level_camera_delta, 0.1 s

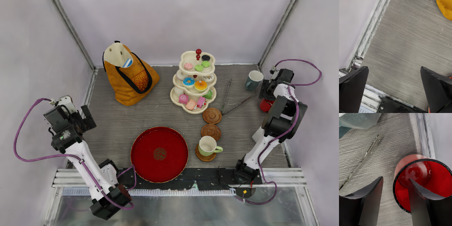R 501 882 602, 16 82 55, 96 0 -26, 39. L -422 716 366, -32 65 69, 91 1 42, 86. Camera 963, -4 86 50, 100 4 0

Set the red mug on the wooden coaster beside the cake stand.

R499508498500500500499 L500500500
